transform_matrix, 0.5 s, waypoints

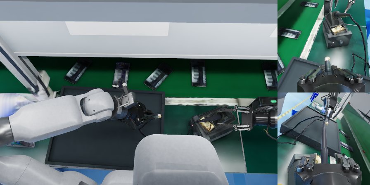R 325 -275 184, 16 89 -42, 88 6 47, 49. L 325 -11 176, 16 -62 -77, -97 -25 0, 16. Camera -10 25 1110, 43 3 -90, 3 -100 -2
right matrix: -0.444 0.882 0.160 0.325 0.443 0.061 0.895 -0.275 0.779 0.468 -0.417 0.184; gripper: 0.049
left matrix: 0.193 -0.968 0.158 0.325 -0.742 -0.250 -0.623 -0.011 0.642 0.003 -0.766 0.176; gripper: 0.016

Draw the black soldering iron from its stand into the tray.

right matrix: -0.445 0.880 0.167 0.328 0.441 0.053 0.896 -0.256 0.780 0.472 -0.411 0.177; gripper: 0.050
left gripper: 0.000
